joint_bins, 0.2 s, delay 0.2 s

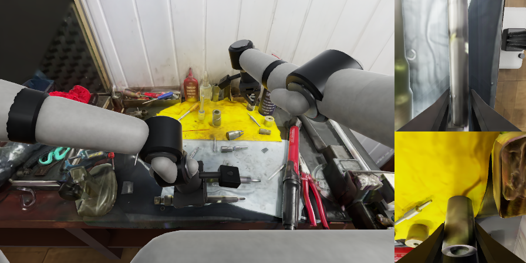R joints -58 -13 -19 -27 -79 33 -91, 645 -144 44, -8 -29 -95, 97 -26 0, 30. L joints -77 51 -101 -132 42 48 -13, 281 59 14, 0 -23 -97, -100 0 0, 21. Torso joints 689. Base. Camera 66 59 481, 69 0 -72, 0 -100 -1

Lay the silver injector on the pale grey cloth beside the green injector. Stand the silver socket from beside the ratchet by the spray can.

130 128 128 125 125 128 128 0 128 128 128 128 128 128 128 0 128 128 128 128
